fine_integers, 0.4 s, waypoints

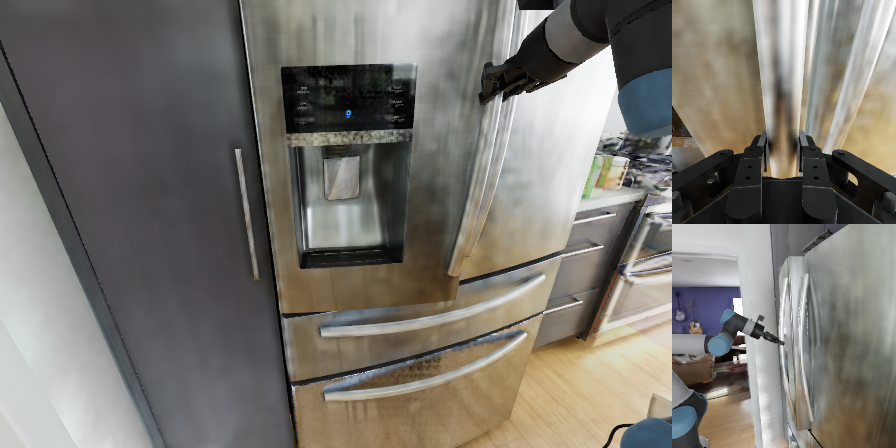R 465 64 472, 85 -13 -50, -15 -99 0, 23. Camera -24 508 522, 86 -26 -43, -30 -95 -3
46517,6364,47225,26552,-2090,15245,2323

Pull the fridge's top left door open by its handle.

44151,7474,47220,26154,-2948,15090,1333
